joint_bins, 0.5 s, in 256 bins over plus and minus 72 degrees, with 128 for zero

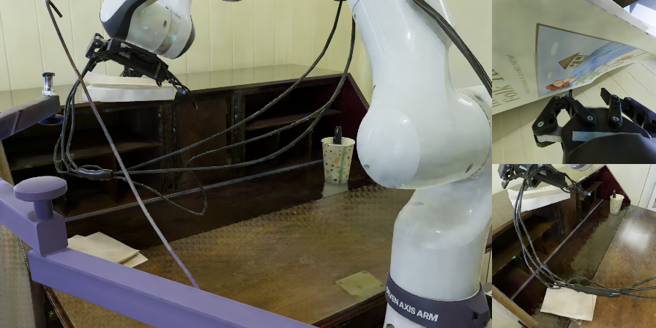R joints -1 34 12 -86 19 169 8, 870 124 285, 74 25 -63, 11 87 47, 69. Camera -390 557 468, 79 -53 -30, -55 -83 0

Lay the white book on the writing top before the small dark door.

138 114 114 126 111 109 132 255
